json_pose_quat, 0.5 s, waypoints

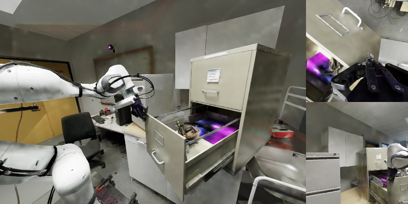R 353 -135 389, 24 -30 -92, -10 94 -33, 0. Camera -86 -495 639, 81 54 -24, 54 -84 -5
{"arm": {"position": [0.353, -0.135, 0.389], "rotation": [0.111, -0.068, 0.978, -0.163], "gripper": 0.000}}

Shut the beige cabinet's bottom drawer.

{"arm": {"position": [0.444, -0.192, 0.387], "rotation": [0.148, -0.104, 0.962, -0.206]}}
